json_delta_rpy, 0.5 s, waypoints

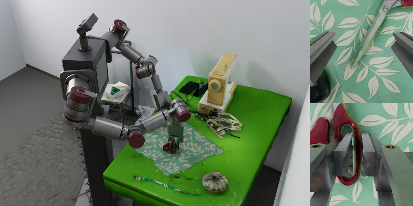R 465 -159 33, 1 21 -98, 100 -4 0, 12. L 424 -12 72, 36 -45 -82, -75 -66 3, 66. Camera 490 -1560 1284, -9 82 -56, 99 10 0

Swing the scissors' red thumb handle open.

{"right": {"position": {"x": 0.1, "y": 0.0, "z": -0.1}, "grip": 0.00}, "left": {"position": {"x": -35.4, "y": -154.0, "z": -5.1}, "rotation": {"roll": -3.9, "pitch": -5.5, "yaw": 0.2}, "grip": 0.64}}
